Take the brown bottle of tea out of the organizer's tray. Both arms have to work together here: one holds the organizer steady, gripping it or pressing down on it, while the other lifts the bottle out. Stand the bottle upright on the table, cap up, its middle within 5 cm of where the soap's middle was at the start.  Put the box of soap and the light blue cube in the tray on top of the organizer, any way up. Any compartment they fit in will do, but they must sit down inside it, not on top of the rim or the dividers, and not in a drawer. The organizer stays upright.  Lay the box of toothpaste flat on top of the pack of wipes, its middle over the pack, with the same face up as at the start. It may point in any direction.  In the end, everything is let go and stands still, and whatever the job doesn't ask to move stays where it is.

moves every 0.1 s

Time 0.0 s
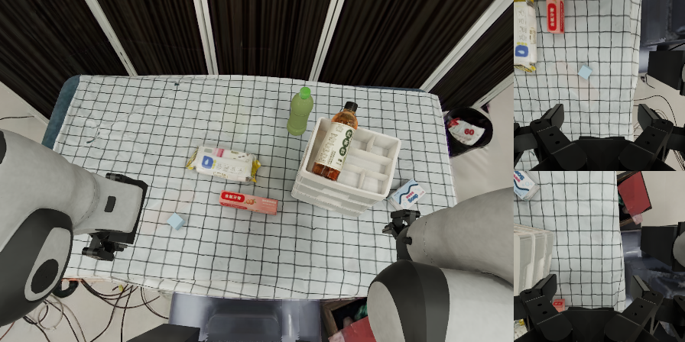C568 R563637263501600500488500401085e549551147 L436634278499600503490503401085e425552157

R511504510500499500500
R521509519499497501500
R523510521499497501500
R522510521498495502500
R521507521498493502500
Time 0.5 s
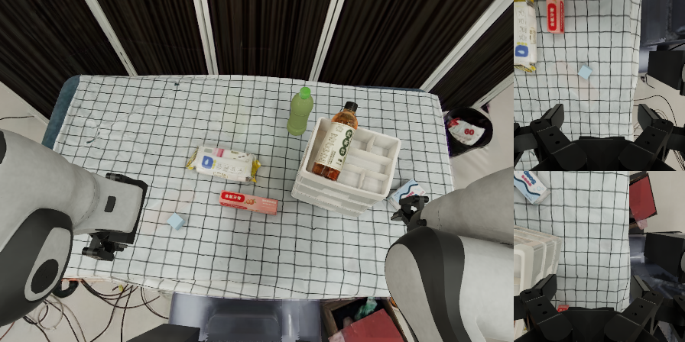C568 R572641271499600499494499400085e551547158 L436634278499600503490503401085e425552157

R527510523497492504500
R520509519498494503500
R517508517499494503500
R517507519499493503500
R526512524498492504500
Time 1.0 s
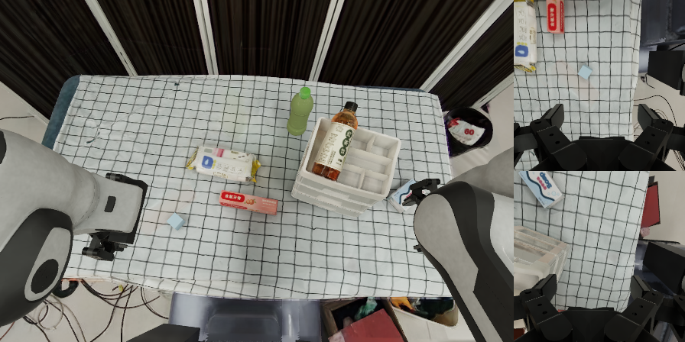C568 R583646281494600495507496400085e555544174 L436634278499600503490503401085e425552157

R519510519498494503500
R515510517499494503500
R516510518499493503500
R525516524498492504500
R518513519498494503500
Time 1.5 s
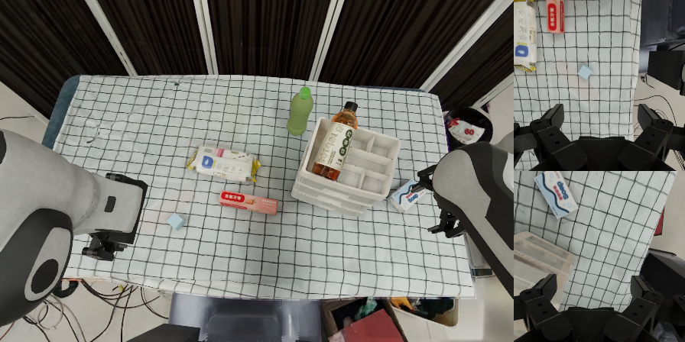C568 R594653291490599491520494402085e559545192 L436634278499600503490503401085e425552157

R515512516499494504500
R517513515499493504500
R525520521498492505500
R517516517498494503500
R512513516499494504500
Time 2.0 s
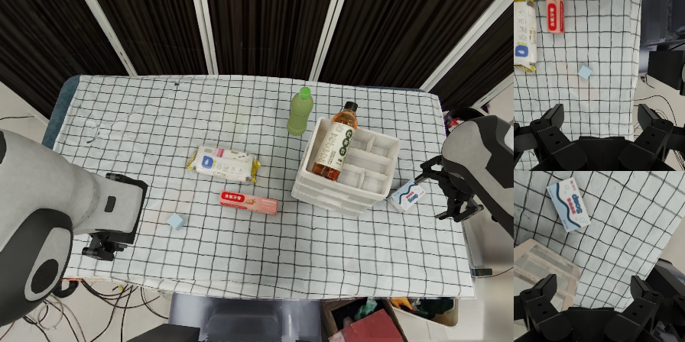C568 R602660299485598488532493405085e562549209 L436634278499600503490503401085e425552157

R515514515500493504500
R523524519499492505500
R517520515498494503500
R512515515499494504500
R513514516500493505500
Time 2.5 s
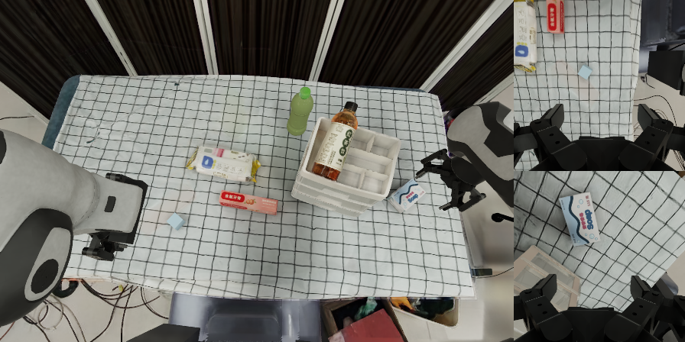C568 R610668306481597485544495410085e566556222 L436634278499600503490503401085e425552157

R522524519499492506500
R517522514499495504500
R512516516499495503500
R513514516500493504500
R519522518499492505500
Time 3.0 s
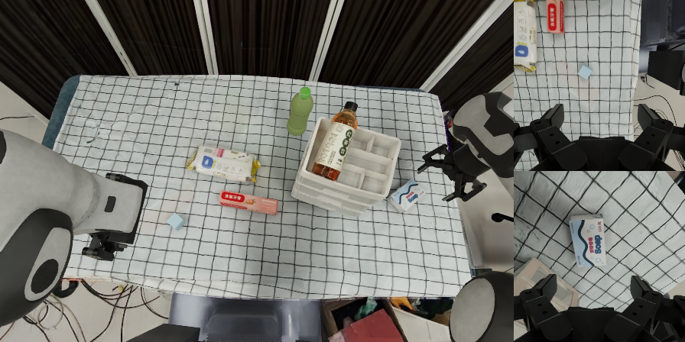C568 R619679314476595481555497416085e573567234 L436634278499600503490503401085e425552157

R517522514499495504500
R510513512500497503500
R506506511
R508509508500499502500
R508512506
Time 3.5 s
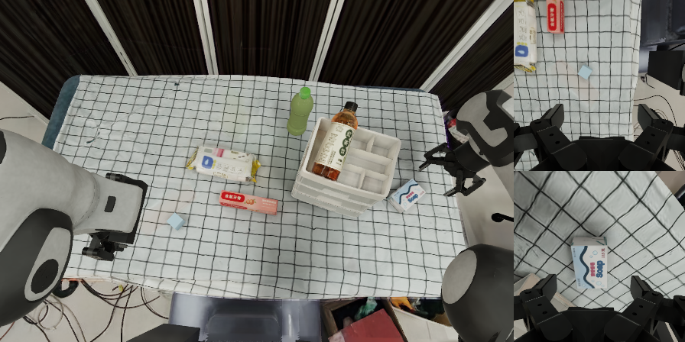C568 R625686319474594480559499419085e579577241 L436634278499600503490503401085e425552157

R505508506500498501500
R504504506
R504504504
R505506503
R504507503499499501500
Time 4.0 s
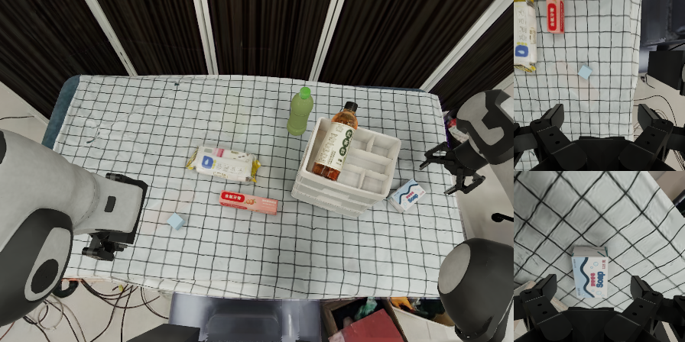C568 R627688321474594480560500420085e581581243 L436634278499600503490503401085e425552157

R503505504
R502503503
hold
hold
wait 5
R496512497
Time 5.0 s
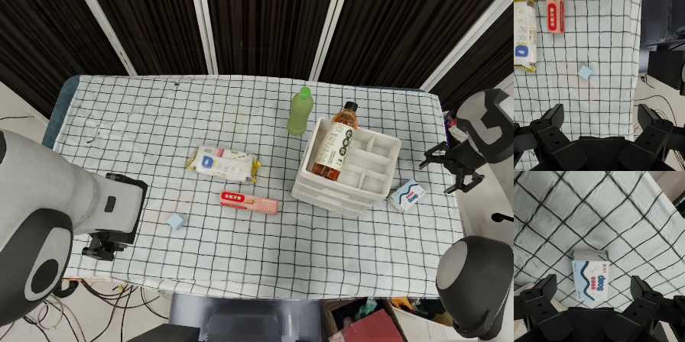C568 R628690322473594479561499420085e582583244 L436634278499600503490503401085e425552157

R493524494
R491531493
R493525495
R494516497
R495512497
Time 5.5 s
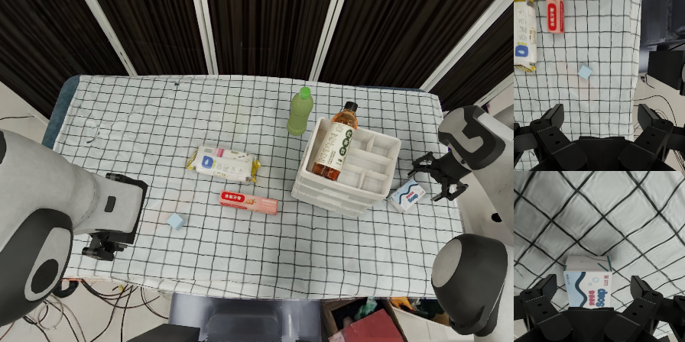C568 R624701319473594478561499421085e581584245 L436634278499600503490503401085e425552157

R496511498
R497510499
R498508499
R498508499
R498507499
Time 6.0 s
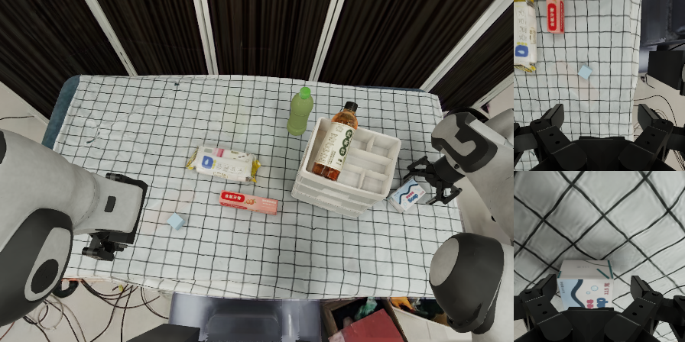C568 R623706318473594478561499421085e581585246 L436634278499600503490503401085e425552157

R497507499
R498506499
R498504500501500501460
R499502501501500501460
R500501500501500500460
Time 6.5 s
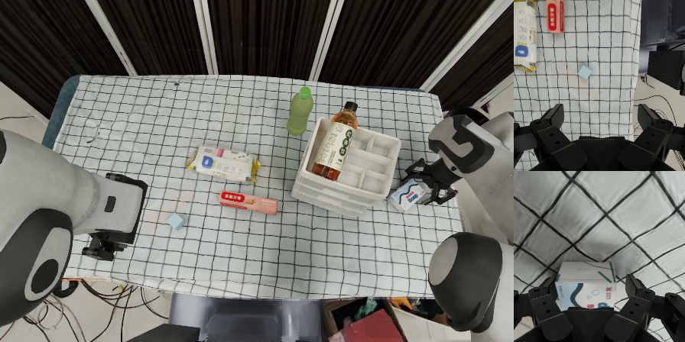C568 R622708318473594479561500421070e581586246 L436634278499600503490503401085e425552157

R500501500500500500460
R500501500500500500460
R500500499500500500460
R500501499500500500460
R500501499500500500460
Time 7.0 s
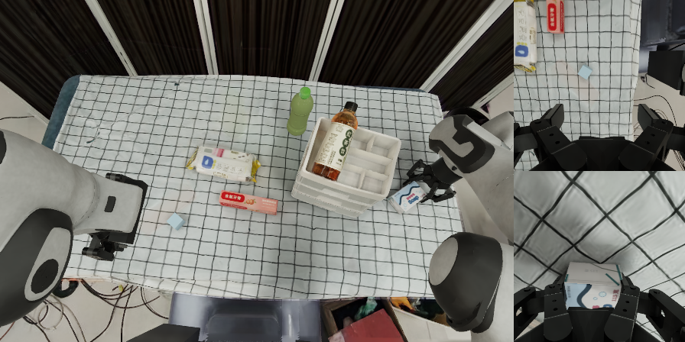C568 R622707318473594479561500421051e581585246 L436634278499600503490503401085e425551158

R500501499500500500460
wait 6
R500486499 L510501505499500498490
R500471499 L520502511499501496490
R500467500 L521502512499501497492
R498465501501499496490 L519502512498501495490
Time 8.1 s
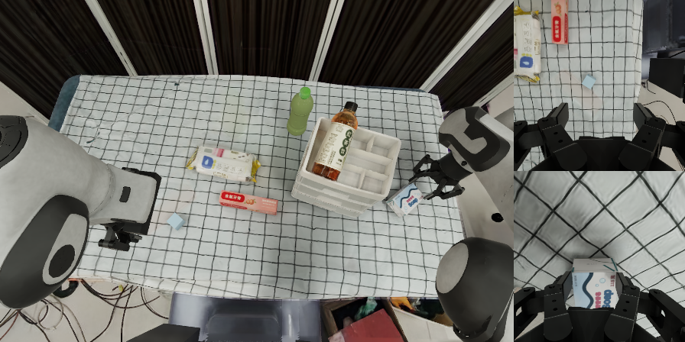C568 R623698318473594480561500421047e580580243 L442634281503600502489502401074e424549163

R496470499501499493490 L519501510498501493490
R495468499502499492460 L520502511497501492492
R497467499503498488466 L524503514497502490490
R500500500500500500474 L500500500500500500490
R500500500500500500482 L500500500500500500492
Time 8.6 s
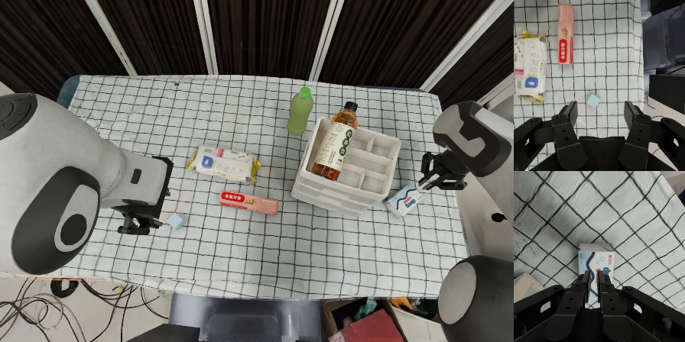C568 R620689317483597481562496422006e573571238 L449635285512599498487500401055e423547170

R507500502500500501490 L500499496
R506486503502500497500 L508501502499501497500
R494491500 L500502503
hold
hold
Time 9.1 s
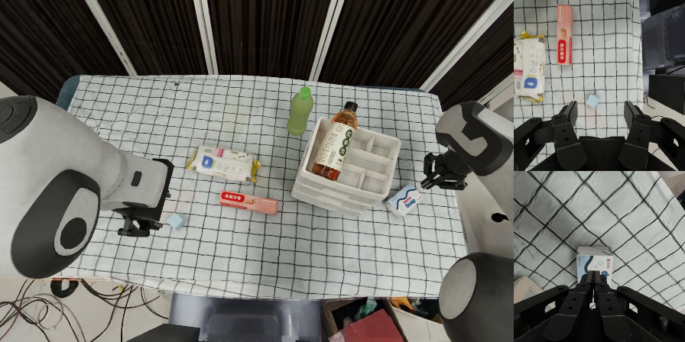C568 R622688318484597482562496422001e574572239 L450635284513599498487500401055e423547170

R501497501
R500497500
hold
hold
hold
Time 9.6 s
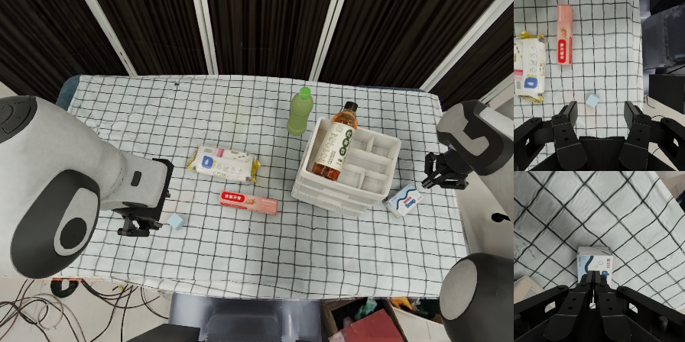C568 R622687318483597482562496422001e575572239 L450635285513599498487500401055e423547170

R502501501499500502540
R504503502498500505540
R504504503498500505540
R505505504499501505540
R502504504499501506540
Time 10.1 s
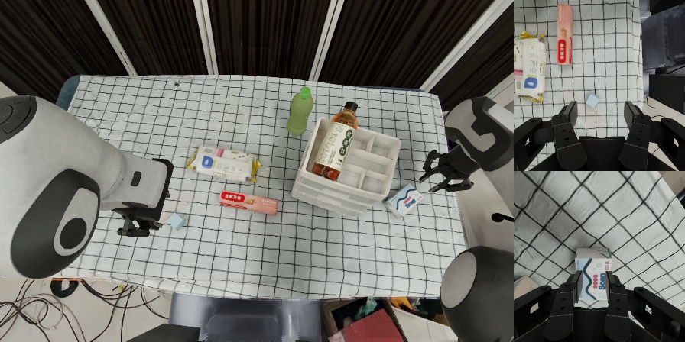C568 R623688318477595480561498421032e578576240 L450635285513599498487500401055e423547170

R503503504499501506540
R504503503499500503540
R500501502500500501540
R497499502500500500533
R499499500500500500524
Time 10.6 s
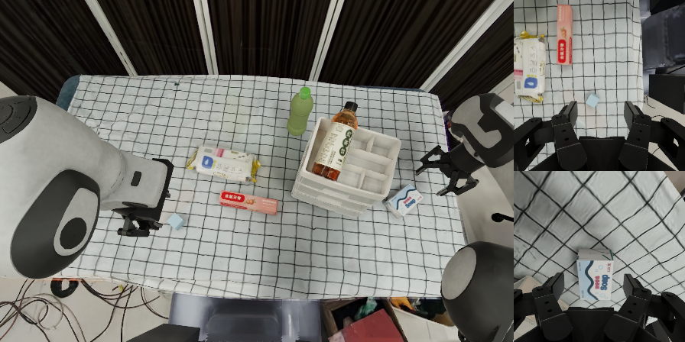C568 R624689319473594479561500421073e580579242 L450635285513599498487500401055e423547170

R500500499500500500516
R500500499500500501508
hold
hold
hold
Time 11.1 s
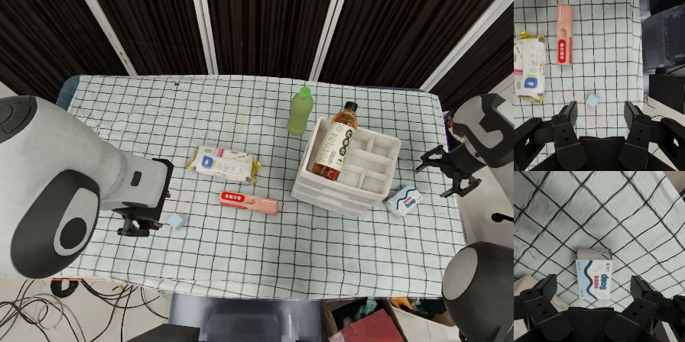C568 R624689319473594479561500421085e580579242 L450635285513599498487500401055e423547170

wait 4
R497513498
R493525495500499500500
R491532494
R492526495
R495516497
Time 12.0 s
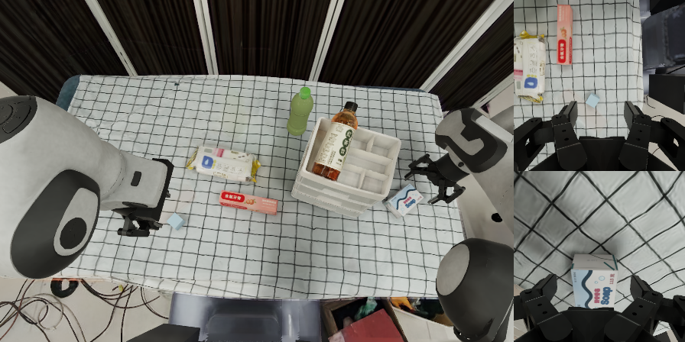C568 R621700316473594478562500421085e580581243 L450635285513599498487500401055e423547170

R496513497
R497511498
R497510499
R498507499
R498507499
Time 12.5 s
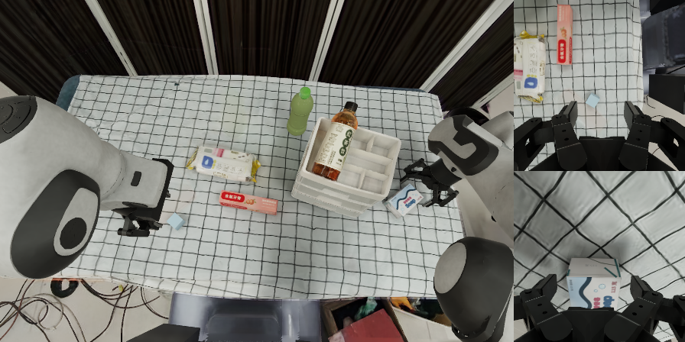C568 R619705315472594478562500421085e580582244 L450635285513599498487500401055e423547170

R498508499
R498507499
R498507499
R498504499500499499460
R499502500500499499460
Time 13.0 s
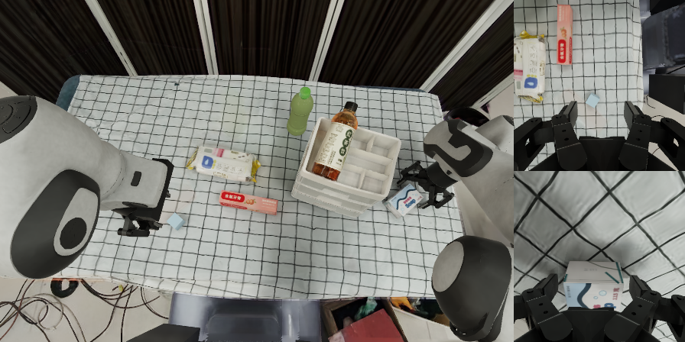C568 R618708315473594478562500422078e580582245 L450635285513599498487500401055e423547170

R500501500500500499460
R501500499500500500460
R501500499500500500460
R500500500500500500460
R500501499500500500460
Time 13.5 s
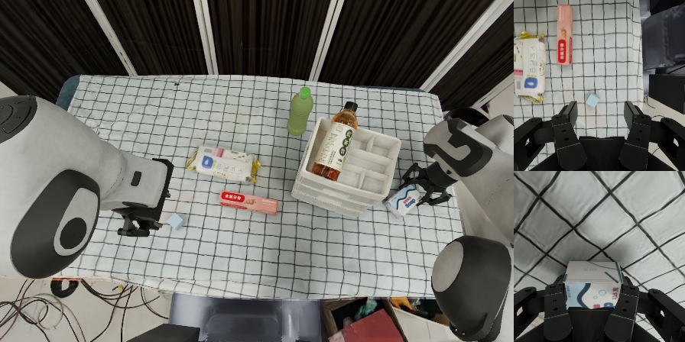C568 R618707315473594478562500422050e580582244 L450635285513599498487500401055e423547170

R500501499500500500460
R500501499500500500460
hold
R500486500 L509501505499500498493
R500471500 L518502510499500496493
R500467500 L519502511499501496495
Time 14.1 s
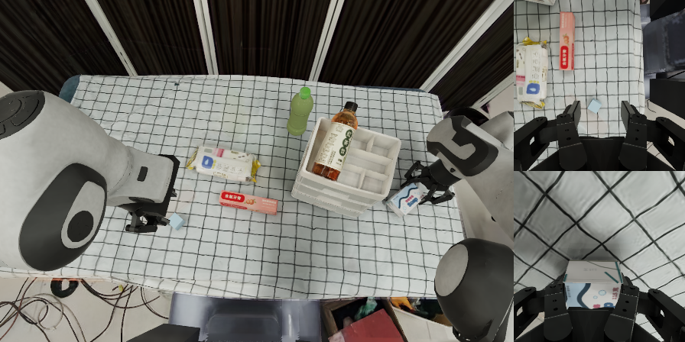C568 R618702315473594479562500422050e579579243 L454636287516599497486499401048e423546173

R500465500501499497490 L517502510498501495493
R501469499501499493490 L517501509498501493493
R499465500502499492490 L519502510497501492495
R499464500503497488490 L522503512497502490493
R503471499504496484490 L526502514497503487493
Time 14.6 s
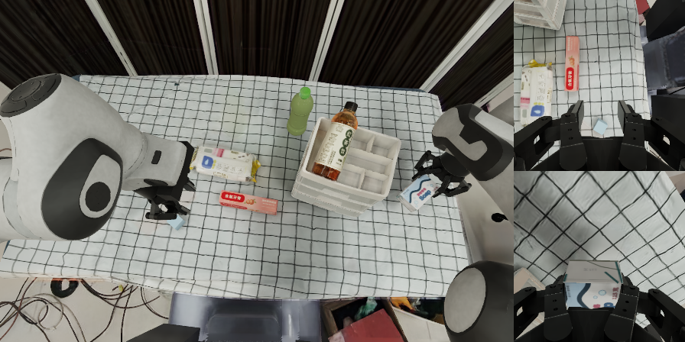C568 R619685316488598482565494424050e573568235 L464636291529595492484497401037e424544182

R501476498504496481490 L527502516496502485486
R499474499504496482490 L527503516496502486494
R502472499504494483490 L527502515496503486488
R504473498504494483490 L527501514496503486493
R503473498504494483490 L527502515496502486486
